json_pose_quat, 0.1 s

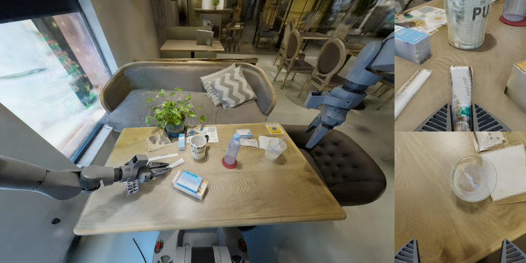R 472 -489 233, 0 0 -100, 88 -48 0, 95. L 450 186 18, 46 -69 -56, -83 -56 0, 22. Base. Camera 58 23 685, 71 0 -70, -1 -100 0
{"right": {"position": [0.472, -0.489, 0.233], "rotation": [0.000, 0.861, 0.509, 0.002], "gripper": 0.095}, "left": {"position": [0.450, 0.186, 0.018], "rotation": [0.220, 0.780, -0.416, 0.413], "gripper": 0.022}, "base": [0.000, 0.000, 0.000]}

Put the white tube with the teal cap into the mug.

{"right": {"gripper": 0.096}, "left": {"position": [0.446, 0.188, 0.024], "rotation": [0.220, 0.782, -0.414, 0.411], "gripper": 0.019}}
